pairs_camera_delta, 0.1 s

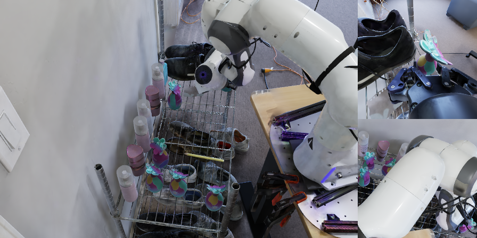R 219 -162 1477, 37 0 93, 85 40 -34, 63. Camera 856, -1 -64 -77

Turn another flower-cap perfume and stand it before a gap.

position x=-2 y=-20 z=-27 rotation rx=+0.0 ry=+1.1 rz=+0.5 grip=-40
